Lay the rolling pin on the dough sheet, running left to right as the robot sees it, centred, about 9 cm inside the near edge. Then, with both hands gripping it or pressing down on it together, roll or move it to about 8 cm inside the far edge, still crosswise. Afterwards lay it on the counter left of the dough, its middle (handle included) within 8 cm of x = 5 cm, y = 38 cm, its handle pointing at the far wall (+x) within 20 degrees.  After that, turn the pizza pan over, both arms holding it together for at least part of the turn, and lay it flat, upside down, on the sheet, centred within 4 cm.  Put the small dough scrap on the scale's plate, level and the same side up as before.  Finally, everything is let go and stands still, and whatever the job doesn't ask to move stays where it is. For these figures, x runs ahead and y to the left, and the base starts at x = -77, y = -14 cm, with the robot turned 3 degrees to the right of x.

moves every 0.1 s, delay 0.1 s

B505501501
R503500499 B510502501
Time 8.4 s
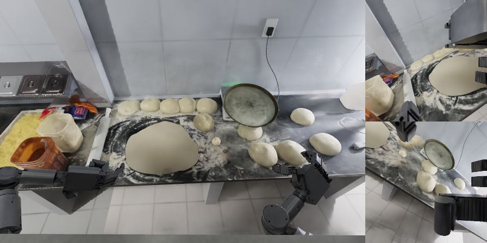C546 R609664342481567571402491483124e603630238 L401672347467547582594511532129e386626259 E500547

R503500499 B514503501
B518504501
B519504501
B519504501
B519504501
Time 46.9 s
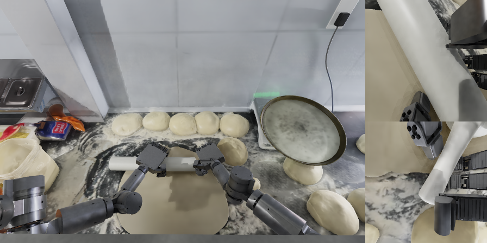C547 R531697360509599490479492403018e583627261 L475697363501600499501501600062e413617278 E500547

R499500514 L499498514
R499500513 L500498513
R499499512 L500499512
R500499510 L501498509
R501499507 L501498506
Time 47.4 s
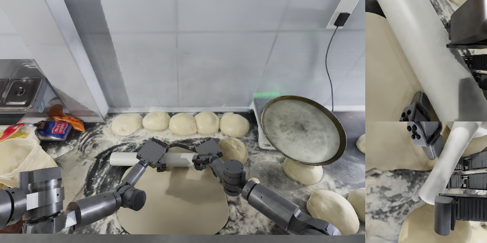C547 R530697366509599490479492403016e581623268 L474697369500600499501501600061e423613280 E500547

R501500503500500500540 L500500503
R500501500500500500540
R500501500500500500533
R500500500500500500519
R500500500500500500507
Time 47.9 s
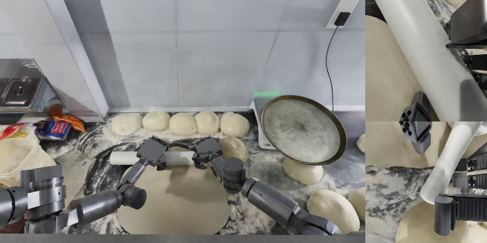C547 R525694367510599491479493402060e575620269 L468694370500600499500501600061e419610281 E500547

hold
hold
hold
R500494500
R501489500
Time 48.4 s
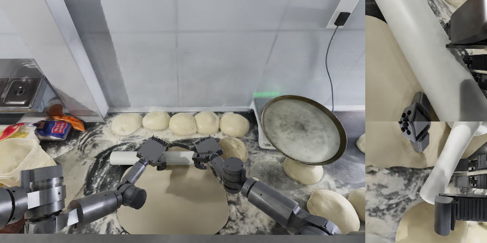C547 R526693368511599491479494402061e576621269 L468694370500600499500501600061e419610281 E500547

R501489500
R501490499
R501487499
R501487499e513505501
R501490499e512503503
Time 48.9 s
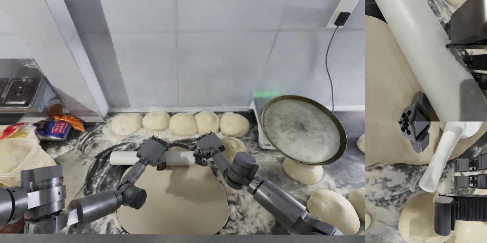C547 R526686367510599491479493402062e579623267 L468694370500600499500501600061e419610281 E500547

R502489500
R502488500
R501488499
R501489499
R502489500
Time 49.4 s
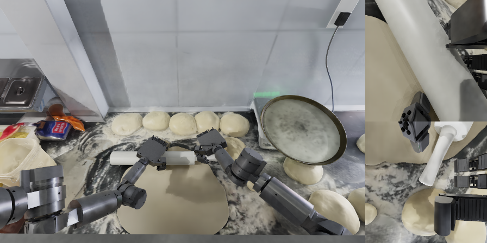C547 R527679367510599491479493403062e584624268 L468694370500600499500501600061e419610281 E500547

R502488500
R501488500
R501490500
R501494500
R501494500
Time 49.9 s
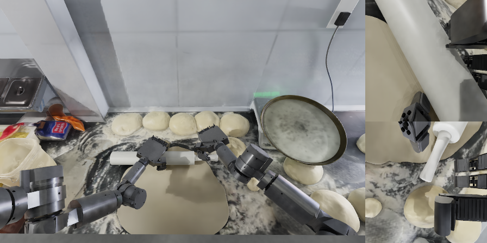C547 R528674367509599491479493403062e587624269 L468694370500600499500501600061e419610281 E500547

R501492500
R501493500
R501496500
R501493500 L500497500
R501489500 L500494500
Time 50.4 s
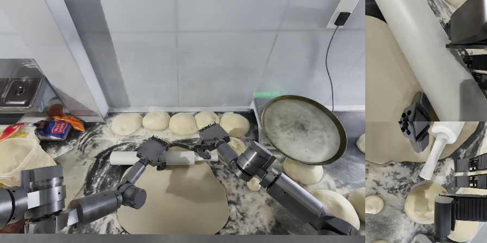C547 R529670367510599491479493403062e588624270 L469693370499600500501500600061e416611281 E500547

R501488500 L499492500
R502488500 L499490500
R501491500 L499493500
R501494500 L499495499
R501497500 L500498499
